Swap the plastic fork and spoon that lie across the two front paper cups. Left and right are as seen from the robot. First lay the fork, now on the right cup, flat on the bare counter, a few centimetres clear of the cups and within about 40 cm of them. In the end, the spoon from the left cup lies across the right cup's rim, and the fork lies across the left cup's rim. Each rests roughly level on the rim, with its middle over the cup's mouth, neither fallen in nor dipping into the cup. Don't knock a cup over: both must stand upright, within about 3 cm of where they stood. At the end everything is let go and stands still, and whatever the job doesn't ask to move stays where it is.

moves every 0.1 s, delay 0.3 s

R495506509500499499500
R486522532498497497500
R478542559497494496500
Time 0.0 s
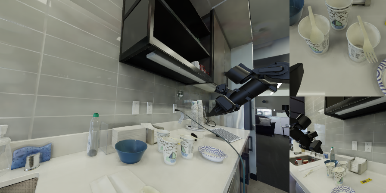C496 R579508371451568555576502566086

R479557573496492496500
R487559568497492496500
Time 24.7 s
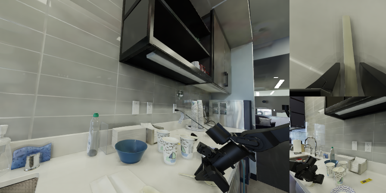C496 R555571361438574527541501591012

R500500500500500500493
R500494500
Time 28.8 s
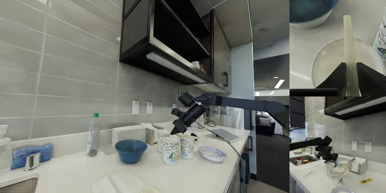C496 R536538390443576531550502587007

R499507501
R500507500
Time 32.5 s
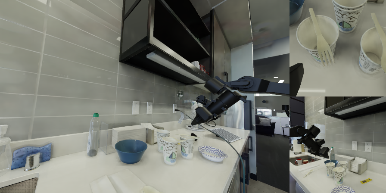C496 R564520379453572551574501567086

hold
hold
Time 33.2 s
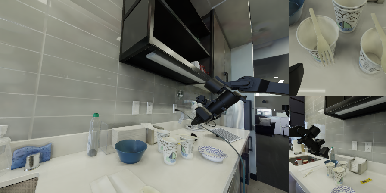C496 R564520379453572551574501567086

done
